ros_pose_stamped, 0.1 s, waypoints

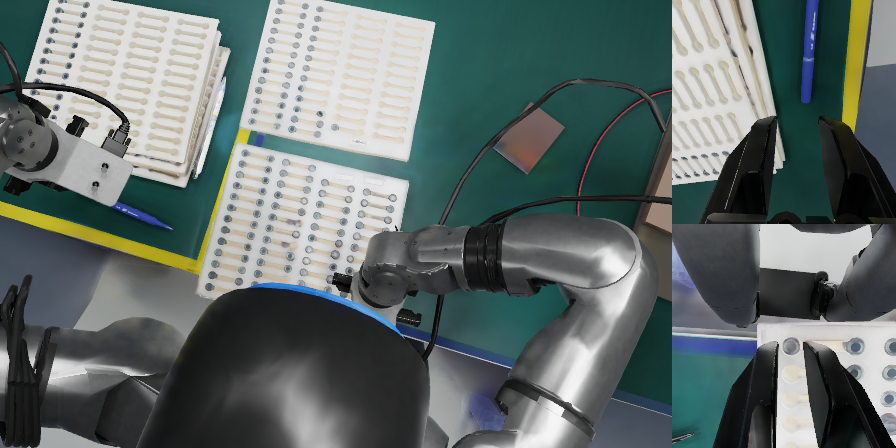R 96 -38 13, -39 -2 -92, -6 100 0, 14. L 165 338 107, 0 10 -100, -99 11 1, 24. Camera 100 5 688, 16 5 -99, 28 -96 0
right_pose: {position: {x: 0.0963, y: -0.0380, z: 0.0125}, orientation: {x: 0.028, y: -0.980, z: 0.005, w: 0.198}}
right_gripper: {position: 0.0137}
left_pose: {position: {x: 0.1653, y: 0.3378, z: 0.1072}, orientation: {x: -0.665, y: 0.745, z: 0.035, w: 0.033}}
left_gripper: {position: 0.0237}

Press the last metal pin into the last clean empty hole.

right_pose: {position: {x: 0.0963, y: -0.0379, z: 0.0112}, orientation: {x: 0.027, y: -0.981, z: 0.005, w: 0.190}}
left_pose: {position: {x: 0.1646, y: 0.3385, z: 0.1073}, orientation: {x: -0.663, y: 0.746, z: 0.035, w: 0.037}}
left_gripper: {position: 0.0236}
